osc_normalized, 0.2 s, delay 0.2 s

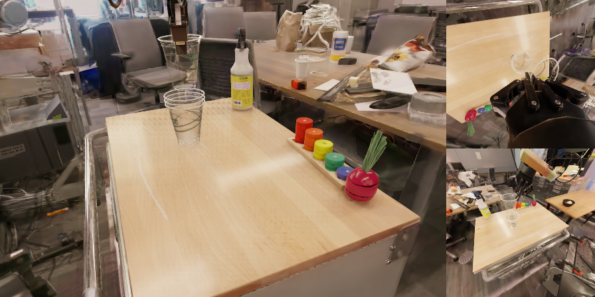R 586 122 237, 24 29 -92, 60 71 38, 7. Camera 180 -361 334, 65 60 -47, 67 -74 -3

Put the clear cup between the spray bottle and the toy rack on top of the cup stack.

[0.002, 0.000, -0.097, 0.000, 0.000, 0.000, 0.83]
